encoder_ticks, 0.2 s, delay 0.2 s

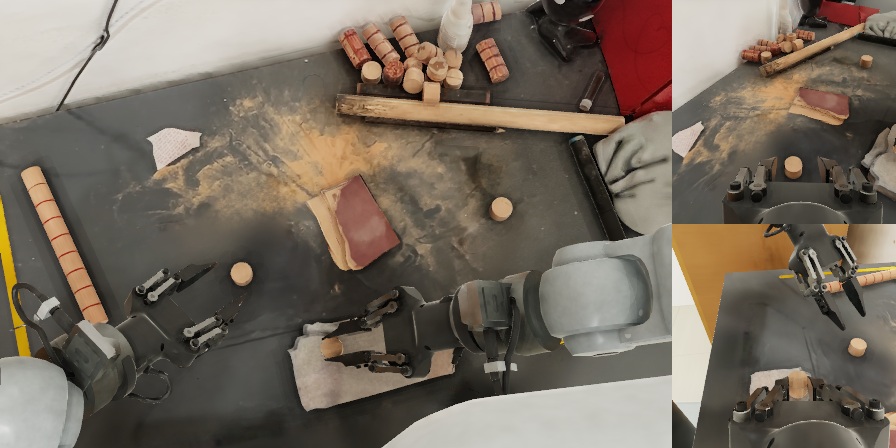R joints 7 36 -101 115 41 1 -2, 219 23 57, 0 77 -64, 100 1 1, 22. L joints 94 -66 -33 -118 11 23 47, 301 130 62, 48 -59 -66, -77 -63 1, 48. Camera 111 31 1076, 23 -3 -97, -12 -99 0
2131,2462,899,3362,2517,2057,2022,22,3116,1295,1669,705,2168,2313,2582,48

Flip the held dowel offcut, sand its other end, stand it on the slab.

2096,2484,895,3360,2508,2051,2061,10,3142,1292,1646,722,2154,2267,2572,48
